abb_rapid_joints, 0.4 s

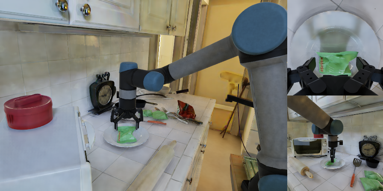R joints -216 -70 100 -120 -90 44, 552 -236 50, -1 0 -100, -98 -17 1, 85. Camera 496 523 461, -2 -95 -31, -100 0 6
MoveAbsJ [-216.0,-69.7,99.8,-119.9,-90.0,44.0], vmax, fine, tool0;
g_MoveTo 84.6;

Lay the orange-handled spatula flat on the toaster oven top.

MoveAbsJ [-216.0,-71.9,97.0,-115.1,-90.0,44.0], vmax, fine, tool0;
g_MoveTo 84.7;
